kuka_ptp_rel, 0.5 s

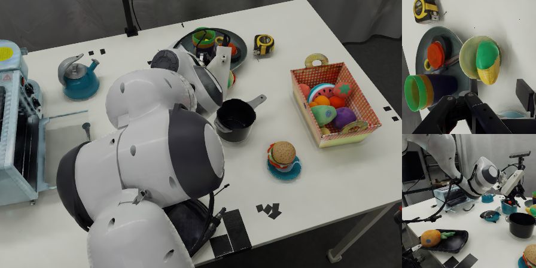R joints 10 45 -31 -99 -22 175 -45, 762 -246 117, 48 -46 -75, -70 31 -64, 52. Camera 38 -3 926, 55 -16 -82, -28 -96 0

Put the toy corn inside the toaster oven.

PTP_REL {A1 -19.67, A2 2.61, A3 20.94, A4 12.08, A5 2.27, A6 -10.95, A7 -19.08}
GRIP(52.1)
